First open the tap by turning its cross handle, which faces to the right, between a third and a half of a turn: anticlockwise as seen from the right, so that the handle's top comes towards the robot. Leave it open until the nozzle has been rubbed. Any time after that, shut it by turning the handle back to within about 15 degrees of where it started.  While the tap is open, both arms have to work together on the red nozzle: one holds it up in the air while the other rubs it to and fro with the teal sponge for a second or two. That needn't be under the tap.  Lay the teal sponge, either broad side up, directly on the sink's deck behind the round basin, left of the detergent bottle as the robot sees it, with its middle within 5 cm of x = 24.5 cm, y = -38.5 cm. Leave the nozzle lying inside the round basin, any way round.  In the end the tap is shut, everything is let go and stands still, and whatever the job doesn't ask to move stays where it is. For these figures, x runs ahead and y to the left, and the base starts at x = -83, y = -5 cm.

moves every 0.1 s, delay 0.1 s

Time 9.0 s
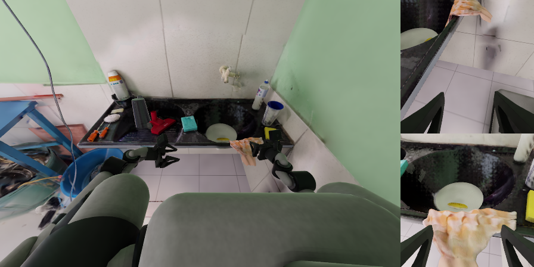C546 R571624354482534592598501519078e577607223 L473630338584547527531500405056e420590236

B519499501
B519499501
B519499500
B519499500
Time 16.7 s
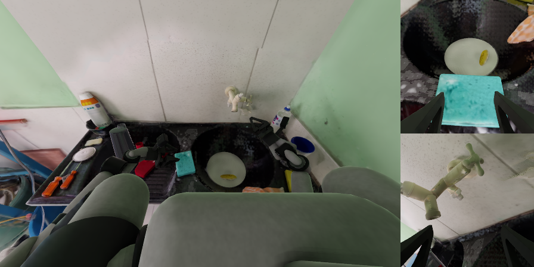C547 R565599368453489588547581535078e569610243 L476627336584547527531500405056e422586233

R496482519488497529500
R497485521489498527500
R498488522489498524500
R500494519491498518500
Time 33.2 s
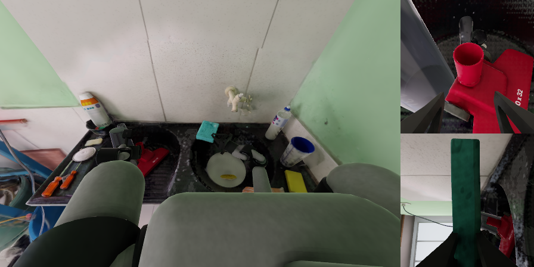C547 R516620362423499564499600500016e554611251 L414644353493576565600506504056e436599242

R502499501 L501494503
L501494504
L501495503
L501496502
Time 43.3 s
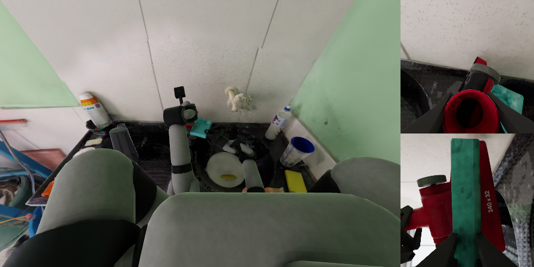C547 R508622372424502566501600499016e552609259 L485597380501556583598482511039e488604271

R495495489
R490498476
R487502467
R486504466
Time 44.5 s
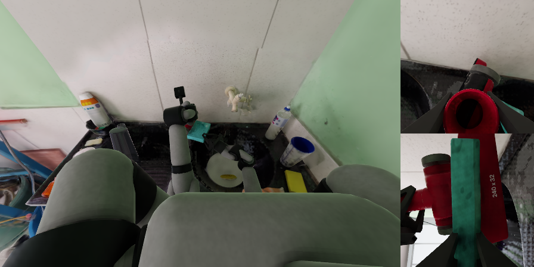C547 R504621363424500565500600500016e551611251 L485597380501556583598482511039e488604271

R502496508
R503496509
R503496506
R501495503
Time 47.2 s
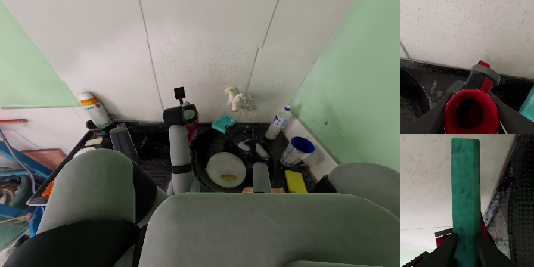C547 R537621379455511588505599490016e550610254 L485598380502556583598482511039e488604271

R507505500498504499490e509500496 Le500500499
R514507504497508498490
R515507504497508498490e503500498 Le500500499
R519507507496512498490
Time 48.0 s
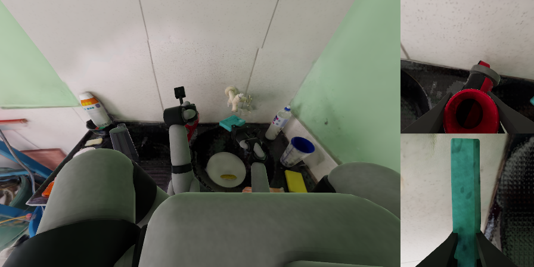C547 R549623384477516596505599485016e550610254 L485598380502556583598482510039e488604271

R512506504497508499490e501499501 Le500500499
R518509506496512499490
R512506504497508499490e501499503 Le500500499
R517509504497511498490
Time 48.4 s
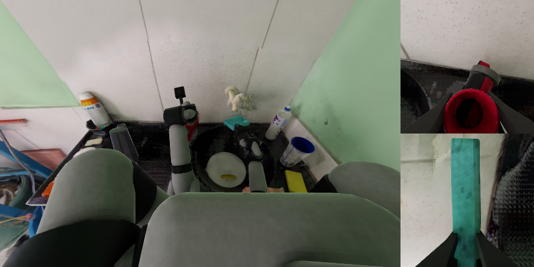C547 R555625386491518598504598482016e550610255 L485598380502556583598482510039e488604271

R512508502498508499490e502499502 Le500500499
R517511504497511499490
R512506503498507499490e502498504 Le500500499
R520510505500509498490
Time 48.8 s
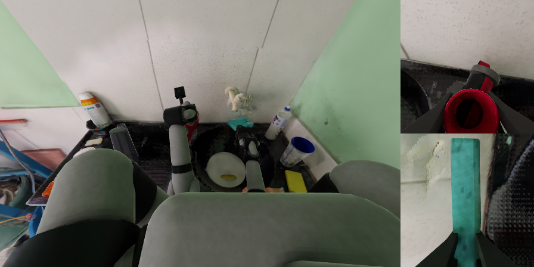C547 R561628388504521598503598479016e549610257 L485598380502556583598482510039e488604271

R530517506502513497490
R535525504502516497490
R534525502502516498490
R530522503502515498490
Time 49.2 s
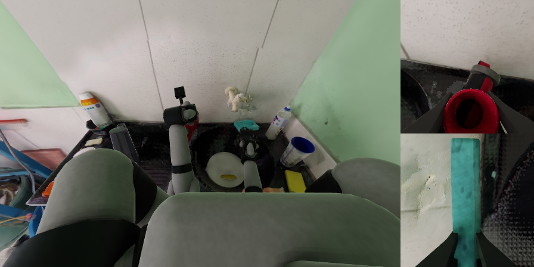C547 R572636390522517596502598482016e548608261 L485598380502556583598482510039e488604271

R529520503502514497490
R519515505501509498490
R511511506500504499490
R507508507
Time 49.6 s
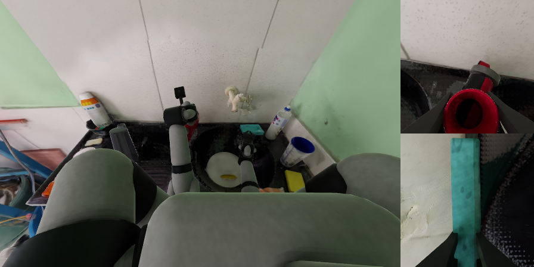C547 R580644392536515592502599483016e546606268 L485598380502556583598482510039e488604271

R508509507
R506506503
R504505498
R503504496
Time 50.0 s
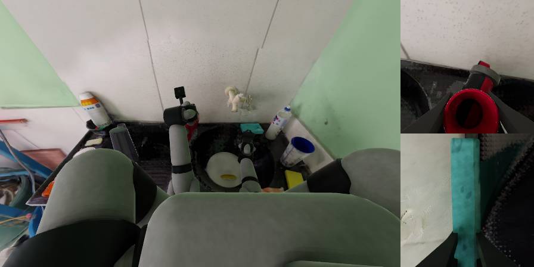C547 R582645395536513592503599485016e548604272 L485598380502556583598482510039e488604271

R503505496
R503504496
R503504496
R503503497
R502503497
R502503497
R501502498
R501502498
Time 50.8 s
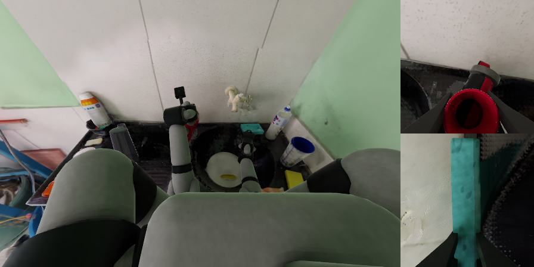C547 R582645395537513592502599485016e547604272 L485598380502556583598482510039e488604271

R501502499
R501502499
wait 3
R500500500500500500540
R500500500500500500540
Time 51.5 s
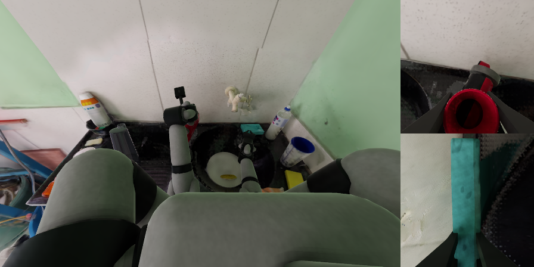C547 R582646394537514592502599484019e547604272 L485598380502556583598482510039e488604271

R499499500500500500540
R498497501501500500533
R498496502501499500519
R499496502501499500508
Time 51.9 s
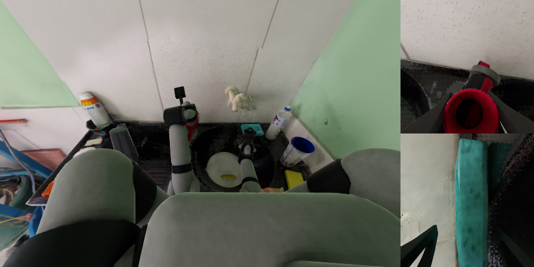C547 R583647394538515591502599483071e547604272 L485598380502556583598482510039e488604271

R499497501
R499498501
hold
R494499488498500501500
R489499475495500502500
R491504479496500501500e496508477 Le500500499
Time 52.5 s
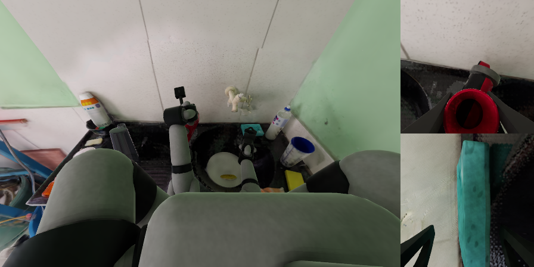C547 R582645391538516591501598483075e547605270 L485598380502556583598482510039e488604271

R497507490e506503490 Le500500499
R501502498e511501497 Le500500499
R497495488497500500500
R496494489e505504486 Le500500499
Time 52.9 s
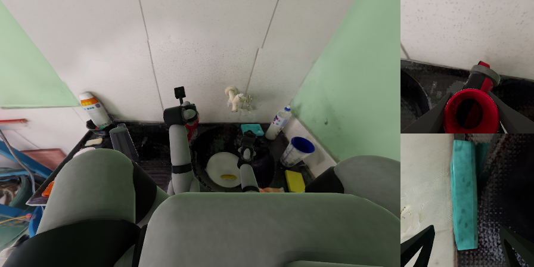C547 R580647386537519591499598479075e548608263 L485598380502556583598482510039e488604271

R499497494e508502492 Le500500499
R497500485497500501500
R496476487499496501500
R497453493503493501500
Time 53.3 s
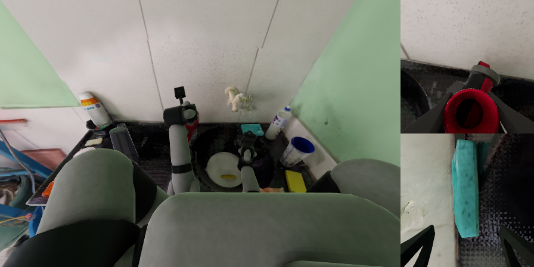C547 R578644382535522591499597477075e550609258 L485598380502556583598482510039e488604271

R496451499507489501500
R493459499509487501500
R490472496509486501500
R491476495511485501500
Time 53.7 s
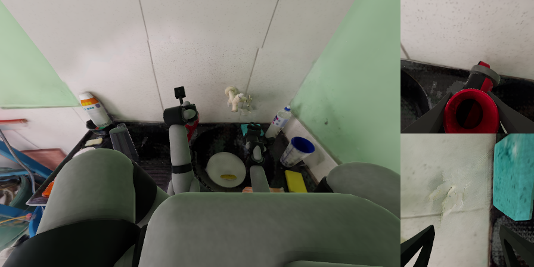C547 R575625382520512597499599487075e555611251 L485598380502556583598482510039e488604271

R489472496512484501500
R489471497512484501500
R489471497512484502500
R489472497512484502500
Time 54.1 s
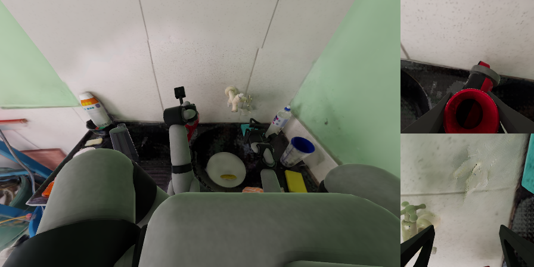C547 R570616380497497600497600503075e563611247 L485598380502556583598482510039e488604271

R491471498513484501500
R491472500513484501500
R493470501512485501500
R492468501511485501500
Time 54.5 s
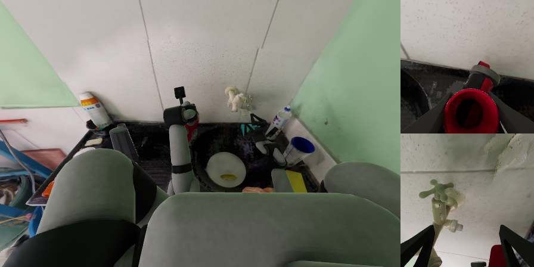C547 R565605379474479594492598519075e571609248 L485598380502556583598482510039e488604271

R497465505510486501500
R502467509509487501500
R504479507506493500500
R502490504503498499500
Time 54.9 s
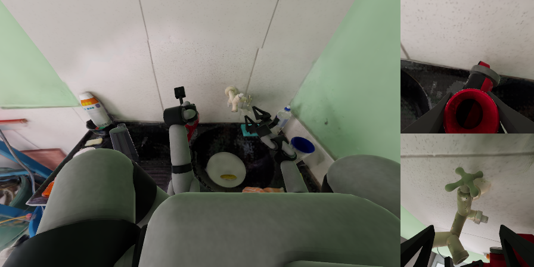C547 R564594380458468585485595529075e579605254 L485598380502556583598482510039e488604271

R499497500
hold
hold
R500495512
R501492524
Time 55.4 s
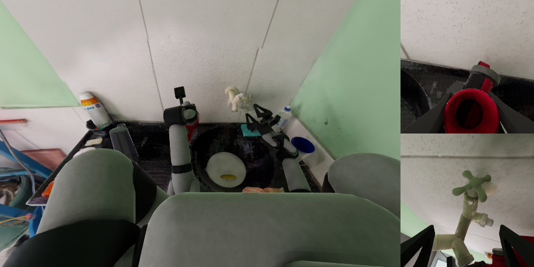C547 R565593381457467584485594530075e580604256 L485598380502556583598482510039e488604271

R500487527
R499483524
R500487515
R501490509
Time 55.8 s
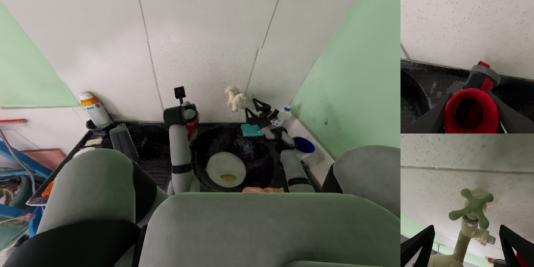C547 R565589390457466584485594530075e581601264 L485598380502556583598482510039e488604271

R501490503
R502489499
R502488496
R503486494
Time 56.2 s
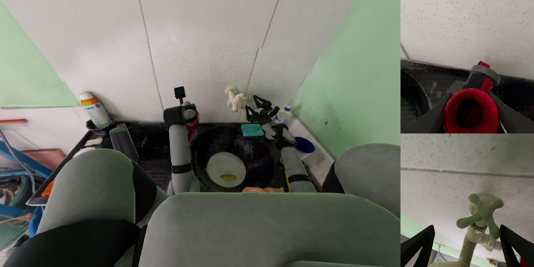C547 R565586391457467584485594530075e581601265 L485598380502556583598482510039e488604271

R504487493
R504486493
R503486496e494502499
R503484499e493502502
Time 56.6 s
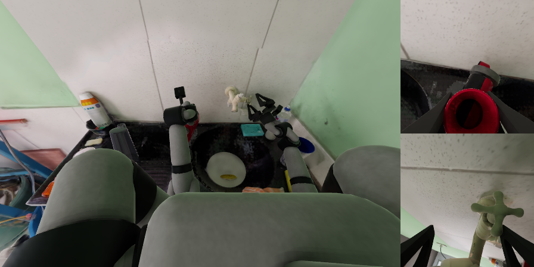C547 R566583388457467584485594529075e581602263 L485598380502556583598482510039e488604271

R502488501
R501492500
R500493500
R500493500
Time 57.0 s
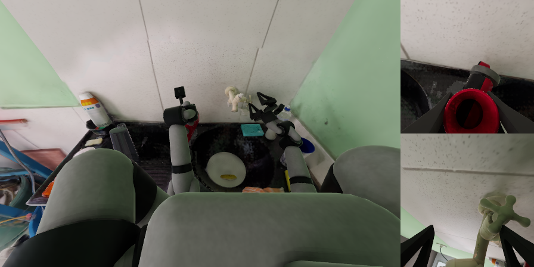C547 R567581388457468584486595529075e580602264 L485598380502556583598482510039e488604271

R500493500
R500493500
R500494501
R500495501
R500496501
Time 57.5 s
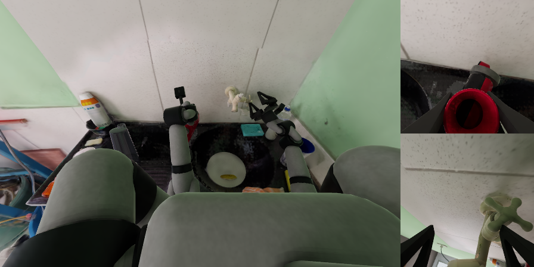C547 R567580388457467584485594529075e580602264 L485598380502556583598482510039e488604271

R500497501
R500498500
hold
hold
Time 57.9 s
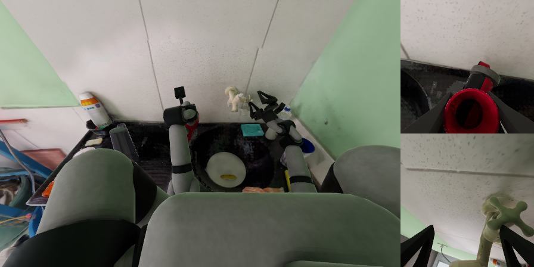C547 R567580388457467584485594530075e580602264 L485598380502556583598482510039e488604271

hold
R499504494
R498509487
R496524488502500502500
R496541492503501503500
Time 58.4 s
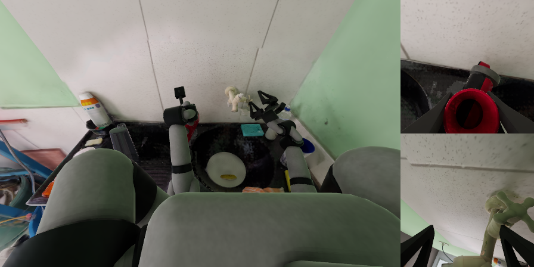C547 R566578386457464583485593533075e580603262 L485598380502556583598482510039e488604271

R497536497
R496529505501500502500
R497525514505500503500
R497516519503500502500
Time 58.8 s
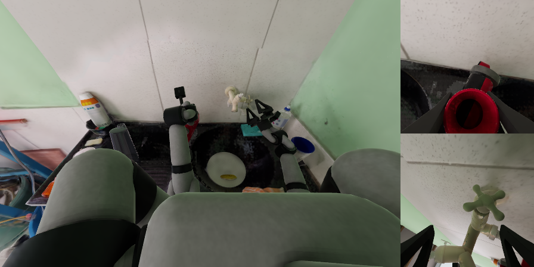C547 R565589386459457581481591538075e578604262 L485598380502556583598482510039e488604271

R499502518502500501500
R502489512
R502489506
R502497499
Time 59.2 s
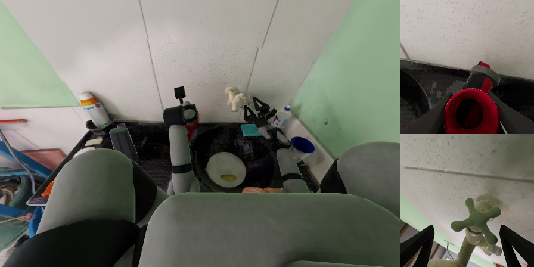C547 R565588392460453579480588542075e578601269 L485598380502556583598482510039e488604271

R502500495
R503499493
R503501492
R503500491
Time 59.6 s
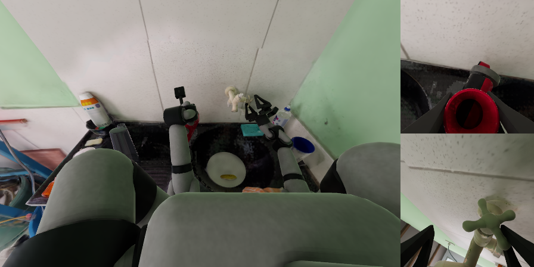C547 R565585391460453579479588542075e578601268 L485598380502556583598482510039e488604271

R504499490
R504499491
R504498491e496504492
R504496494e496503495
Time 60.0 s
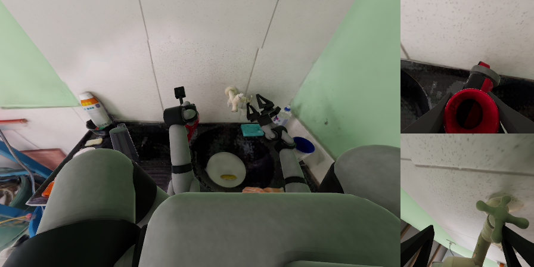C547 R566582388459454579479589541076e578603265 L485598380502556583598482510039e488604271

R505494497
R504498499
R504502499
R504503499
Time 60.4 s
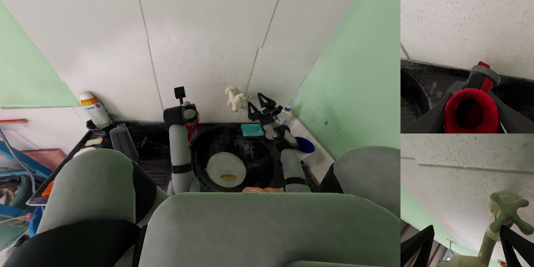C547 R566580387459454579480589541076e577603264 L485598380502556583598482510039e488604271

R504503499
R504503499
R504503499
R503502500
R502501500
R502501500
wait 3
R500505497 L509501495500505501490
R499510493 L518503490499510501490
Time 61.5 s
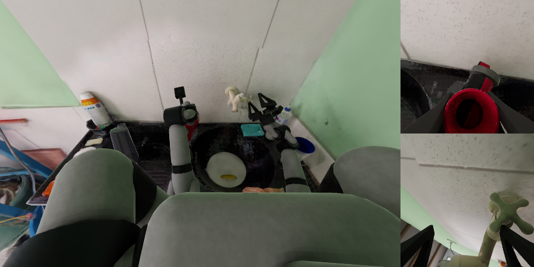C547 R567580387459454579479589541076e577604263 L485598380502556583598482510039e488604271

R496517486 L527507485498515501490
R492521480 L531509482498518501490
R500513477 L533510481498519502490e483505489
R509503478 L533511481497519502490e482503492
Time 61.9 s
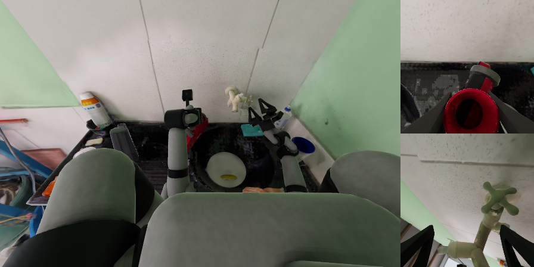C547 R567585381461454580479589541076e576605258 L496599375519557580598483489039e482606268

R512496480 L532512482497519502490
R507498482 L531513484498520502490
R500502490 L535519484498519501490
R496505497498498499500 L540526485498517500490
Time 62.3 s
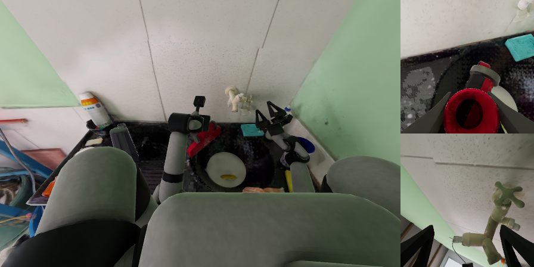C547 R574583373461453579480588542076e577606252 L510605368538561570592484464039e473606266

R494503499 L543534486497516499490
R494503500 L542537488497516499490
R494503500 L540537490498515499490
R494503500e494501502 L540537491498515498490
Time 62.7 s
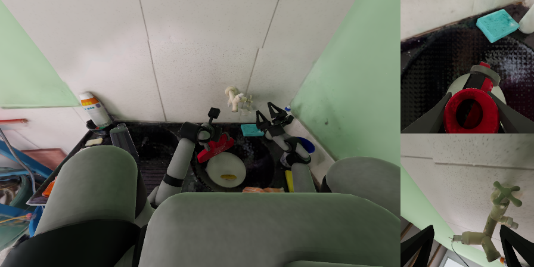C547 R574583373461454580480589542076e578606251 L527619363554562557581481444039e468606265

R496502500e494501502 L534538495495513497490e494492513
R498501501 L527538500492511497490e499491519
L519534506489507496490
L517530509486504494490
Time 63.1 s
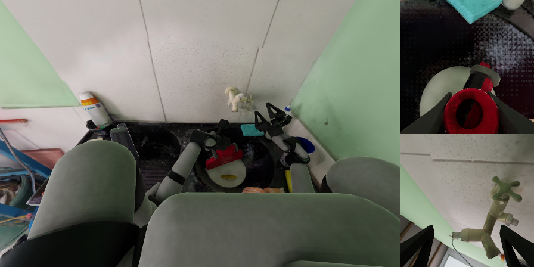C547 R572584373460454579479589541076e577607251 L540636360564565540569472433039e467603270

L517526511486503493490
L512525515488503494490
L508520516493502496490
L503515518
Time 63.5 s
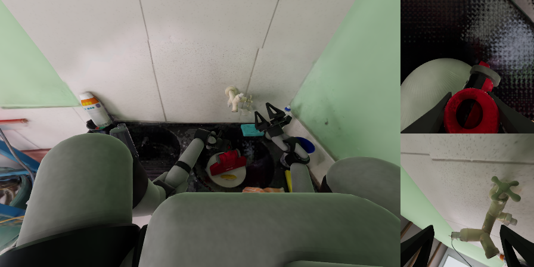C547 R572584373459454579480589541076e576607252 L545649364571567523563455437039e472599280

L499512517505501500490
L497512514508501502490
L495514512511500504490
L494515512514499505490
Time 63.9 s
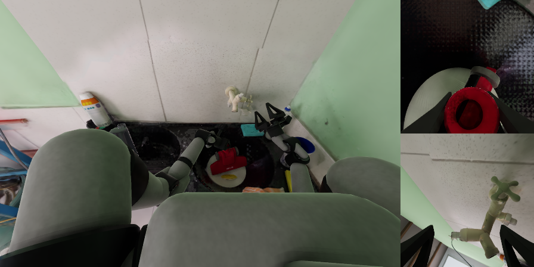C547 R572584373459455579480589541076e576607252 L545653371571565529563461433039e474596284

L494518509517499506490
L496522506517500506490
L496526502516500506490
L496528499516500506490
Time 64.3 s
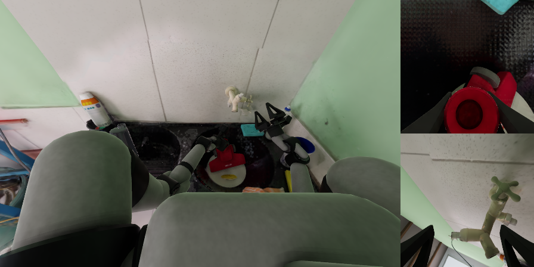C547 R572584373459455579480589541076e576607252 L544658378566559546565484426039e475597282

L498526496513500505490
L498524495511499504490
Re495501501 L498518496508499503490
Re494501501 L497514497505499502490
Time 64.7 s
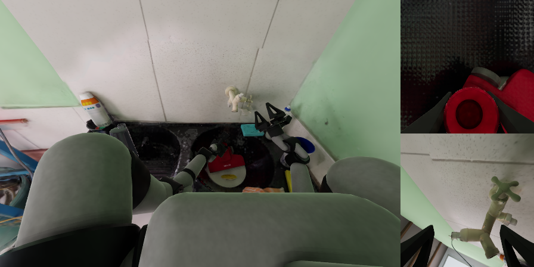C547 R572584373459455579480589541076e576607252 L544666378563553556565504424039e477598281

L496508499
L496505498
L496505498
L496504498
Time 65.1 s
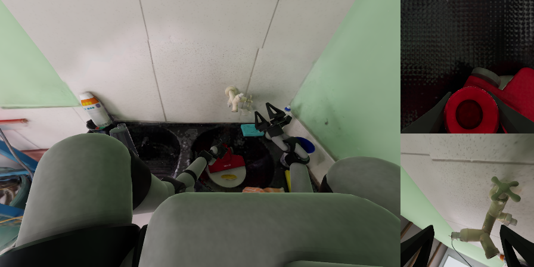C547 R572584373459454579480589541076e575607252 L544667378563552558565507424039e479598282

L496504498
L496505498
L497503499
L497503499
L497503498
L498502499
L498502498
L498502498
L499502498
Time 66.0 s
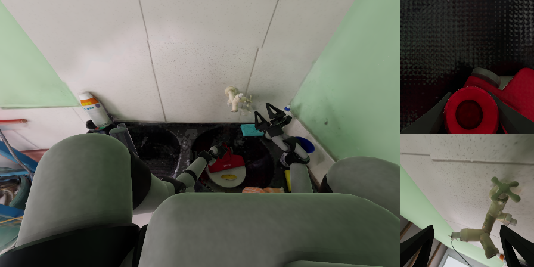C547 R572584373459455579480589541076e575607252 L544667378562551559565507425039e479598282

L499502499
L499501499
L499502499
hold
L499501499499500500521
L499501499499500500521
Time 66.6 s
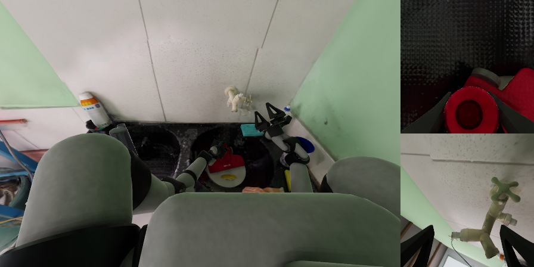C547 R572584373459455579480589541076e575607252 L544667378562551559565507425039e479598282

L499501499499500500519
L503496501
L505493503
L505493503
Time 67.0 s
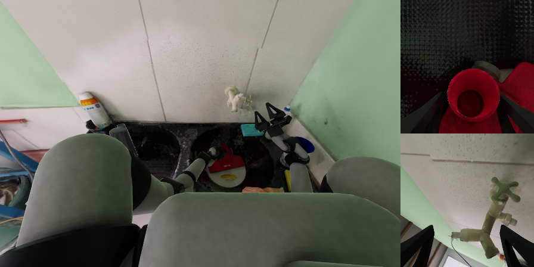C547 R572584373459455579480589541076e575607252 L542670377561553559566507425058e478598281

L504495502
L492488491
L481479480
L471474474501500500500
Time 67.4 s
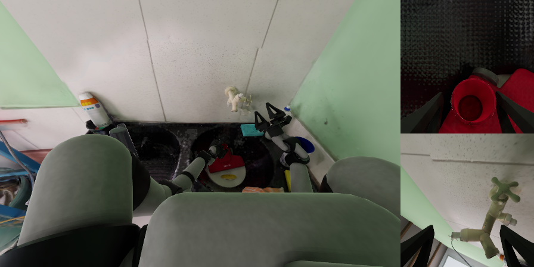C547 R572586371459455579480589541076e576609251 L542665375562551560566506425058e475601276

L466478470499499499500
L472469474500499497500
L478461480502498495500
L481458482502498494500
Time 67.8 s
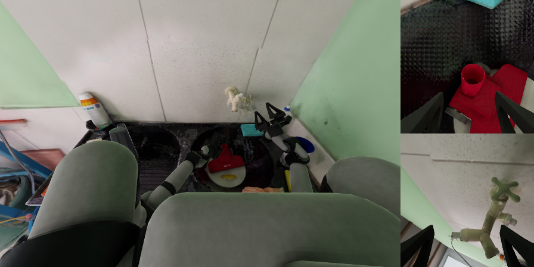C547 R572586371459455579480589541076e576609251 L531651365564547561567505426058e458605263

L481459482502498494500
L477460484502498494500
L479461484501498494500
L488480489500499497500
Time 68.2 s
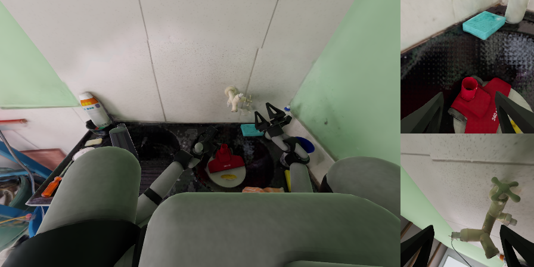C547 R572586371459455579480589541076e576609251 L525632359567538564569500427058e448604254

L496497495
L498504498
L499502499
hold
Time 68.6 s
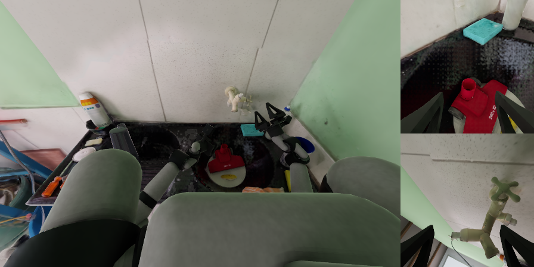C547 R572584373459455579480589541076e575607252 L523627359568537564569499427058e445602254

hold
hold
hold
hold
hold
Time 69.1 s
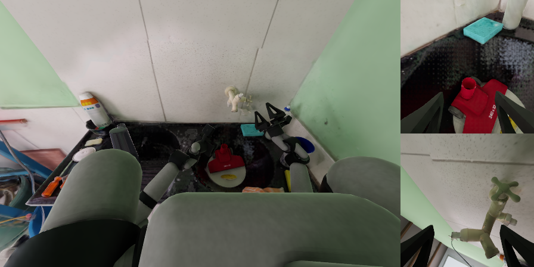C547 R572584373459455579480589541076e575607252 L522627359568537564569499428058e445602254

hold
hold
hold
hold
